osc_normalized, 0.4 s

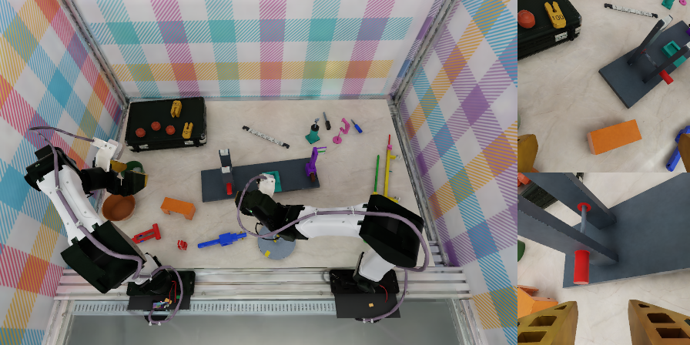R 243 49 105, 68 47 -56, 11 -82 -56, 33. L 258 357 240, 55 -54 -64, -50 -82 26, 93. Camera -163 1 960, 50 1 -87, -1 -100 -1

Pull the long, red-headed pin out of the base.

[0.042, 0.071, -0.030, 0.024, 0.012, 0.002, 0.27, 0.000, 0.000, 0.000, 0.000, 0.000, 0.000, -1.00]
